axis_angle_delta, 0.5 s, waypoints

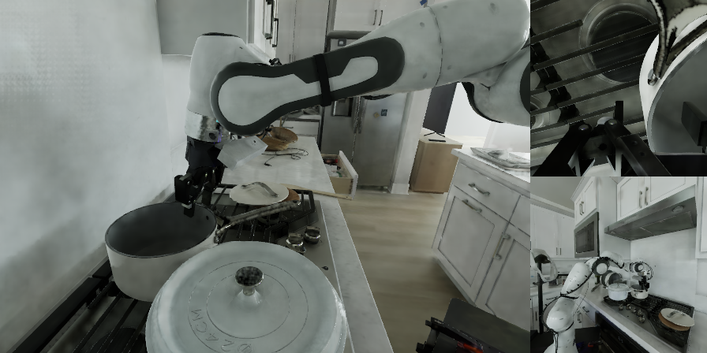R 668 295 149, 19 6 -98, -31 95 0, 53. Camera 214 589 425, 62 -70 -36, -74 -67 4

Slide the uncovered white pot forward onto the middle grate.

position: 0.5 -0.3 -1.9; rotation: -0.01 -0.44 0.90 1.7; gripper: 5.4
